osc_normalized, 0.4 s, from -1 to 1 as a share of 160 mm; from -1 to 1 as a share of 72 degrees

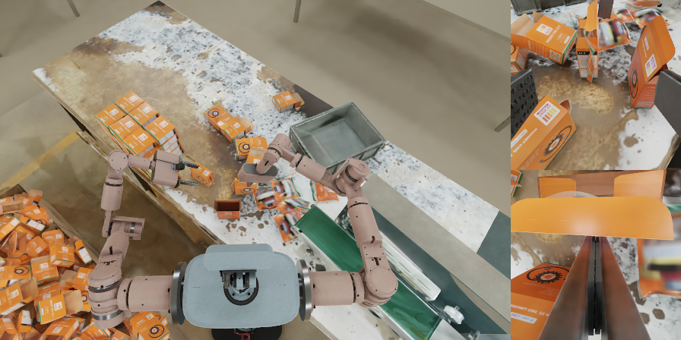R 496 -27 148, 13 26 -96, 3 -97 -26, 0. L 506 209 220, 3 -83 -55, -100 -4 0, 81. Camera -104 -18 1376, 48 -3 -88, -3 -100 2

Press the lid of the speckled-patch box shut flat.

[0.199, -0.005, -0.109, -0.002, -0.001, 0.000, 1.00, 0.000, 0.000, 0.000, 0.000, 0.000, 0.000, -1.00]
